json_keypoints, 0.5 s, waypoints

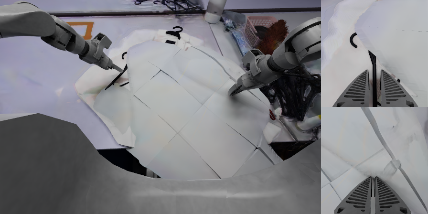R 273 -321 137, 24 5 -97, 21 -98 0, 7. L 449 271 127, 44 -25 -86, -56 -83 -4, 32. Base. Head 0 59. Camera -112 26 653, 51 1 -86, 0 -100 -1
{"right": {"points": [243.9, -327.8, 252.8, 270.2, -307.9, 136.6, 275.9, -334.8, 136.6]}, "left": {"points": [397.1, 301.3, 230.8, 434.8, 249.6, 126.0, 463.9, 292.8, 128.1]}, "base": [0.0, 0.0, 0.000], "head": [0.000, 1.037]}

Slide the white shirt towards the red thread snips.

{"right": {"points": [244.3, -327.9, 253.9, 270.9, -308.1, 137.7, 276.5, -334.8, 137.7]}, "left": {"points": [397.5, 302.4, 229.6, 433.5, 251.3, 123.9, 462.6, 294.5, 125.8]}, "head": [0.000, 1.035]}
